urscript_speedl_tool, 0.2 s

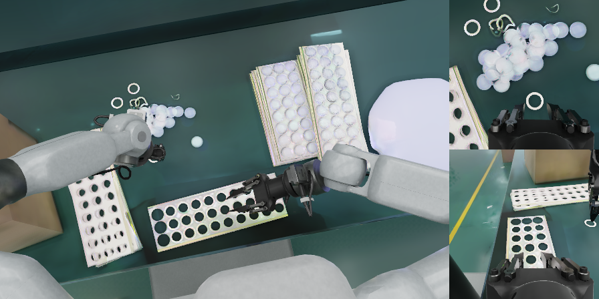R 17 1113 164, -76 62 -18, -22 1 98, 31. L -194 1170 304, 1 99 15, 100 0 -9, 40. Camera 1208, 0 96 26, 100 0 0

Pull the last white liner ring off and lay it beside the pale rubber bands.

speedl(in_tool([0.000, 0.000, 0.000, 0.00, 0.00, 0.00]), a=5) # right
rq_move(166) # right
speedl(in_tool([-0.007, 0.001, 0.043, 0.00, 0.00, 0.00]), a=5) # left
rq_move(130) # left
